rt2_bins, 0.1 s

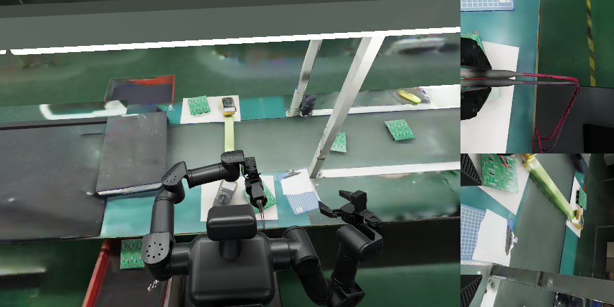R 267 -439 231, 75 34 -56, 39 -92 -3, 108. L 307 -159 89, -25 -24 -94, -9 97 -22, 24. Camera -199 1 1319, 55 -2 -83, -6 -100 -1

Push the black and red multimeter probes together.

0 128 128 128 128 128 128 0 128 129 128 128 128 128 255
